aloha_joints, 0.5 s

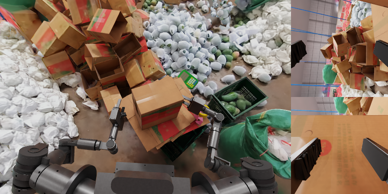R joints 117 -82 -56 -67 74 80 1, 602 -242 914, 46 89 0, 0 0 -100, 58. L joints 59 71 -10 -98 50 89 -6, 516 191 926, 99 -9 -11, -12 -16 -98, 96. Camera -32 -8 2031, 49 2 -87, 6 -100 1
[1.030, 1.232, -0.169, -1.717, 0.866, 1.547, -0.113, 1.00, 2.039, -1.429, -0.981, -1.163, 1.295, 1.398, 0.022, 0.60]

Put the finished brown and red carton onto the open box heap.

[1.041, 1.227, 0.021, -1.694, 1.024, 1.419, -0.078, 1.00, 2.039, -1.429, -0.981, -1.163, 1.295, 1.398, 0.022, 0.58]
